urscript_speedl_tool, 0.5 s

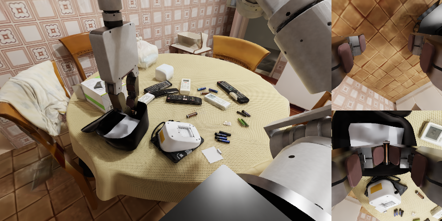R -133 364 449, 0 100 0, 35 0 94, 17. L -613 519 27, 7 100 -4, 99 -7 -8, 102. Base. Head -38 39. Camera 451, 0 63 78, 100 0 0

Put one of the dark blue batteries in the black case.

speedl(in_tool([0.000, 0.000, 0.058, 0.00, 0.00, 0.00]), a=5) # right
rq_move(214) # right
speedl(in_tool([0.000, 0.000, 0.000, 0.00, 0.00, 0.00]), a=5) # left
rq_move(0) # left
set_base([0.000, 0.000, 0.000])
set_head([0.00, 0.00])
